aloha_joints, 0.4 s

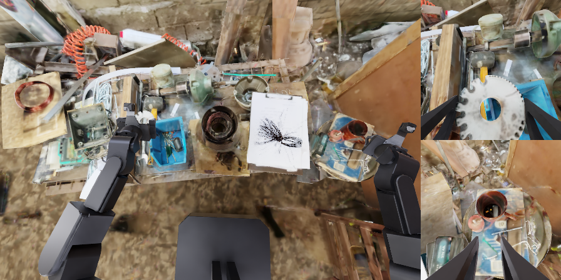R joints -41 47 33 -76 -51 -34 57, 573 -483 211, 61 -26 -75, -40 -92 -1, 27. L joints 48 -45 -47 77 59 18 -45, 614 362 211, 73 -2 -68, -3 -100 0, 81. Camera 374 99 885, 25 1 -97, 4 -100 0
[0.835, -0.793, -0.828, 1.349, 1.037, 0.321, -0.793, 0.81, -0.722, 0.812, 0.571, -1.321, -0.890, -0.588, 0.987, 0.27]

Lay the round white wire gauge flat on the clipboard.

[0.815, -0.773, -0.854, 1.492, 1.021, 0.319, -0.824, 0.41, -0.549, 0.900, 0.496, -1.582, -0.904, -0.629, 0.880, 0.27]
